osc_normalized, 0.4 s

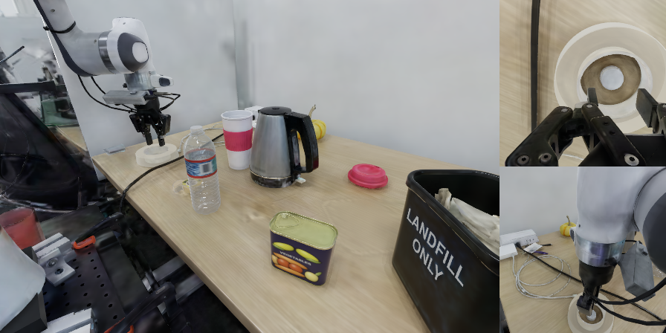R 402 363 57, 0 -1 -100, -49 87 -1, 46. Camera 133 -412 336, 59 68 -45, 74 -67 -3

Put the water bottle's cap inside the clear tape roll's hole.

[0.000, 0.000, 0.338, -0.006, 0.004, -0.001, -1.00]
